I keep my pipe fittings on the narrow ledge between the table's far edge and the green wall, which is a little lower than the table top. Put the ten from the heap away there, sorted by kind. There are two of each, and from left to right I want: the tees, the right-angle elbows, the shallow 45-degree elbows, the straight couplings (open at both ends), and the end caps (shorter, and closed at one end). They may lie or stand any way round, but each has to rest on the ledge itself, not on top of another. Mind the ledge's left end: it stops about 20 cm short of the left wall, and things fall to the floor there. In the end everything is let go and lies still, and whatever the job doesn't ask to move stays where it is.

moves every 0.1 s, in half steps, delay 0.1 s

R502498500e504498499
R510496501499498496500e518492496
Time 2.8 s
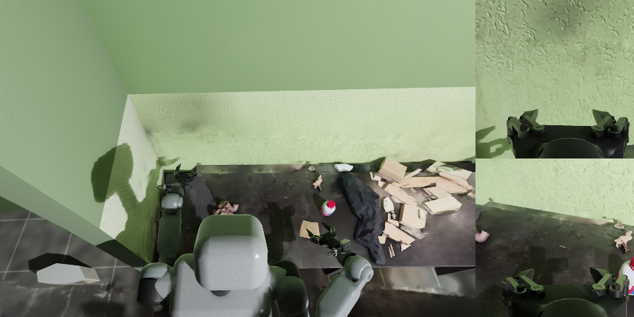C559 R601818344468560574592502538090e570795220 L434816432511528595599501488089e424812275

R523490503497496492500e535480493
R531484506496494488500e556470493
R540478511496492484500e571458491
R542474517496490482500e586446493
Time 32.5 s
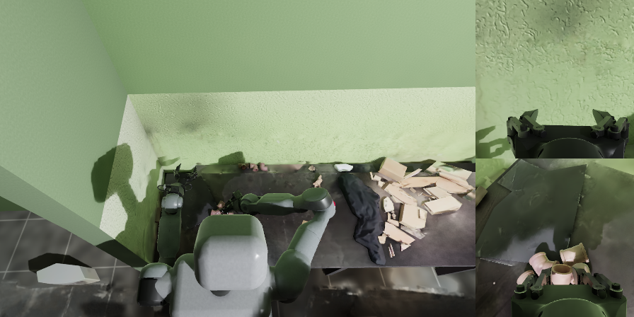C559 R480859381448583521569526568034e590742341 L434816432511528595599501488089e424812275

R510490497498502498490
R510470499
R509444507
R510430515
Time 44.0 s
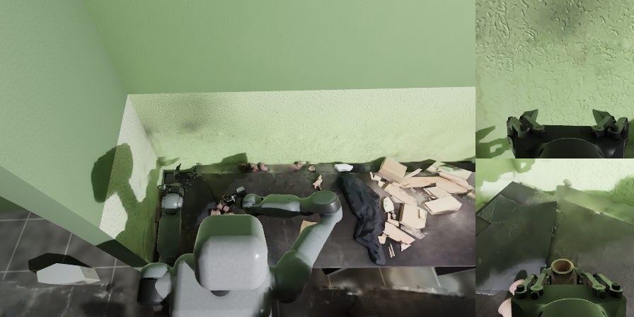C559 R487847400455578543581516556033e594742339 L434816432511528595599501488089e424812275

R502498641498526502500
R502500639498524502500
R503504635496524501500
R504502637496526501500
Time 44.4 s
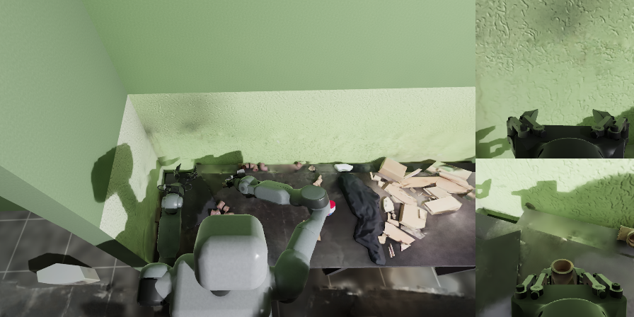C559 R490848432465580549591517537033e580744346 L434816432511528595599501488089e424812275

R499504635496526501500
R499508635496526501500
R494534608498518500500
R492560580500512502500
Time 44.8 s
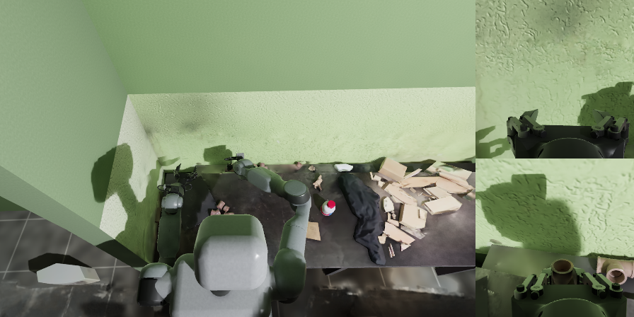C559 R491852457472580553596519522033e563750350 L434816432511528595599501488089e424812275

R492572533
R495566507
R492544499
R496528499
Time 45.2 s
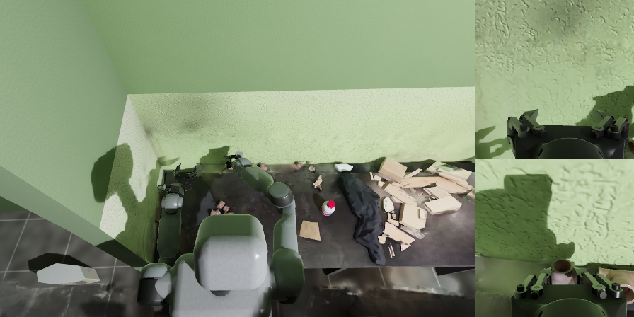C559 R491862460474581553596519520033e553755351 L434816432511528595599501488089e424812275

R494512499500500500517
R496506499500500500517
R496502499500500500513
hold
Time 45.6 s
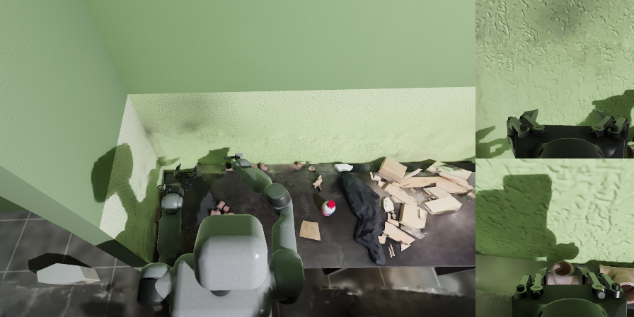C559 R491863460474581553596519520048e551757350 L434816432511528595599501488089e424812275

hold
R498502498
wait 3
R503490492
R506478485
R518448471
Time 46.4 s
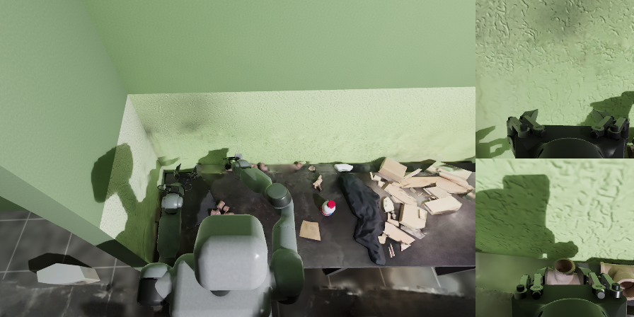C559 R491861456474581553596518520049e558754350 L434816432511528595599501488089e424812275

R529424460498502498500
R519430427492506497500
R499444397489508493500
R474472376487506494500
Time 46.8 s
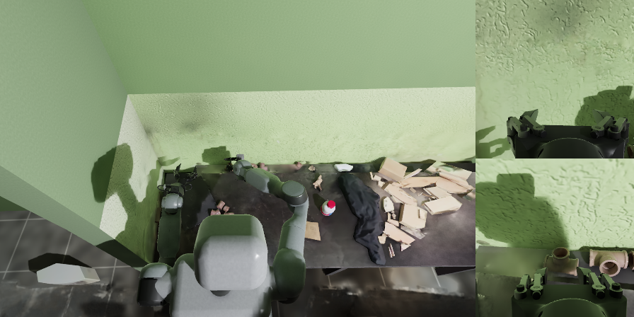C559 R494851443480585549598515514049e568748350 L434816432511528595599501488089e424812275

R461490372487506496500
R461502370487506494505
R459504368487506494505
R459504368487506494500
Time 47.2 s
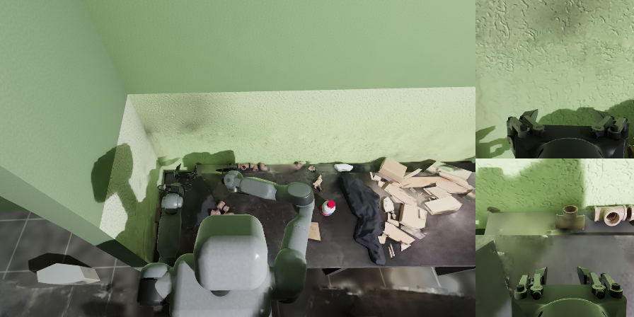C559 R488850417488590543599510506052e572748349 L434816432511528595599501488089e424812275

R454504367487506494500
R453506367487506494500
R452506365487504496500
R454504367487504496500
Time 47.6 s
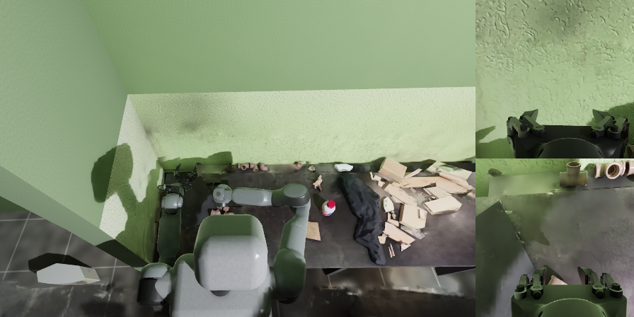C559 R481851391495593535600505499053e567751349 L434816432511528595599501488089e424812275

R457504368487506494500
R460504390489504495500
R464504406490502497505
R478502438494502497505e465490511
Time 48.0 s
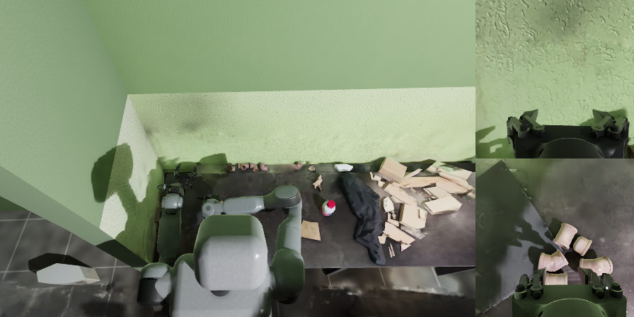C559 R474853366501596527600501493055e559753350 L434816432511528595599501488089e424812275

R483500460e471480512
R493496489
R496498497
hold
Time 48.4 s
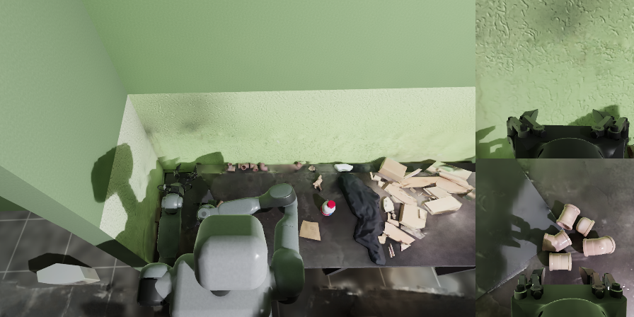C559 R472853363502596527600500493057e556753351 L434816432511528595599501488089e424812275

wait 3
R499526510
R500554518
R506558513
R505548507
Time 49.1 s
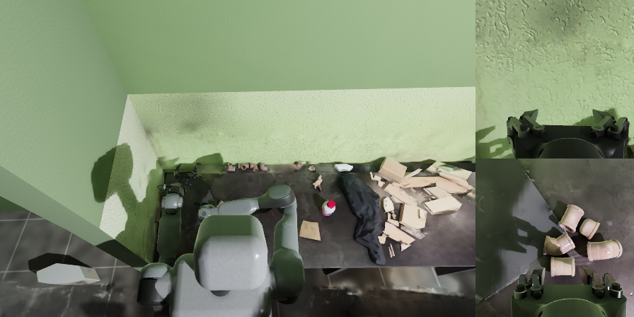C559 R472861366501596527600500493057e555755350 L434816432511528595599501488089e424812275

R501536508
R503534508
R501524504498500498490
R502516500498500498490
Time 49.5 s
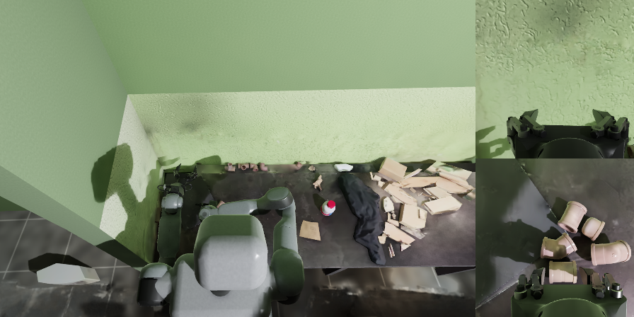C559 R473866368502596526600500493052e554758350 L434816432511528595599501488089e424812275

R498506500500500500478
R500504500500500500483
R500502500500500500490
R500502500500500500492
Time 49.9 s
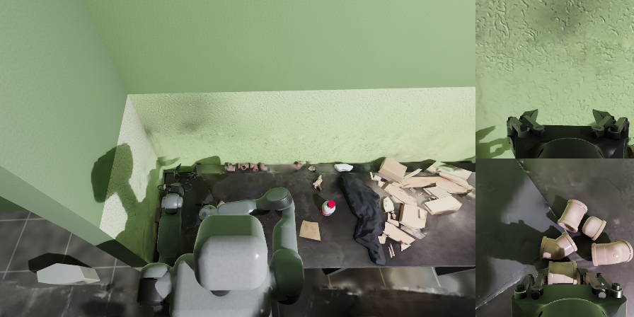C559 R472867368502596526600500493041e554758350 L434816432511528595599501488089e424812275

R500480500500500500492
R502458500500500500492
R507434507
R514422514
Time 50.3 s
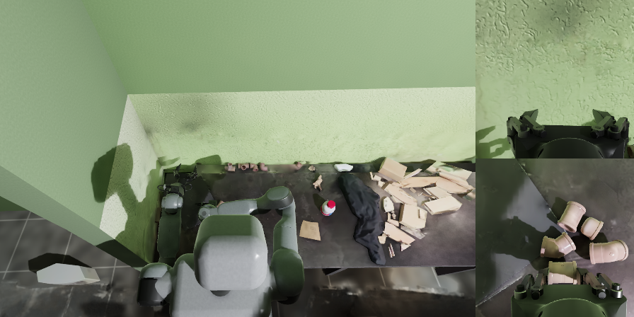C559 R473858367502597526600499493041e555755350 L434816432511528595599501488089e424812275

R510448515
R503480510
hold
hold
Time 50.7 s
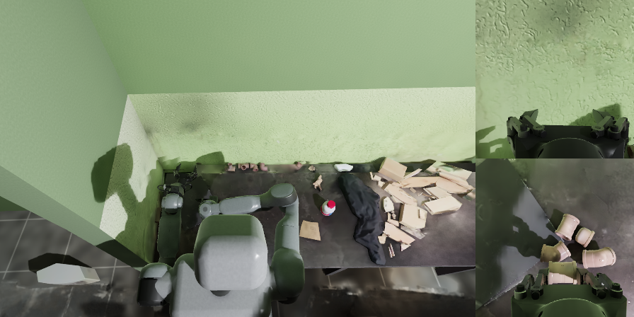C559 R474854369502596526600500493041e558751351 L434816432511528595599501488089e424812275

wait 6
R518496514502498500490
R534492526506498499490
R571494553510500499490
R598496568510498499490
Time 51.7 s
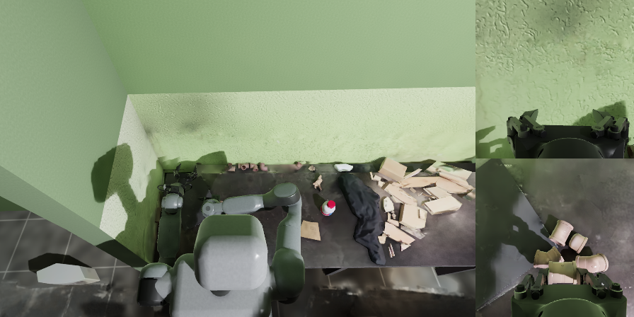C559 R483852375501595531600500496041e566748350 L434816432511528595599501488089e424812275

R619500581512500498490
R622500583512500498490e590458476
R625502581512500496490e583460473
R624500585514500496490
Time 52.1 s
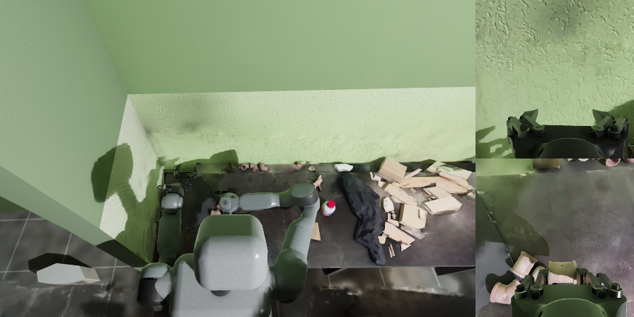C559 R505852392501592539600499498041e582742345 L434816432511528595599501488089e424812275

R624504583514500496490
R626504583514500496490
R625504581512500498490
R625504581512500498490
